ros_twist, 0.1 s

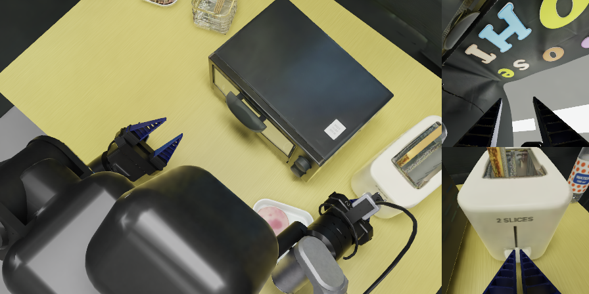R 430 -207 89, 86 -16 -49, -18 -98 0, 8. L 235 205 252, 84 -30 46, -4 81 59, 48. Camera 75 -67 1178, 21 18 -96, 65 -76 0

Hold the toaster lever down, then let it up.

right_twist: {linear: {x: 0.000, y: 0.000, z: 0.000}, angular: {x: 0.00, y: 0.00, z: 0.00}}
right_gripper: {position: 0.009}
left_twist: {linear: {x: 0.000, y: 0.000, z: 0.000}, angular: {x: 0.00, y: 0.00, z: 0.00}}
left_gripper: {position: 0.048}
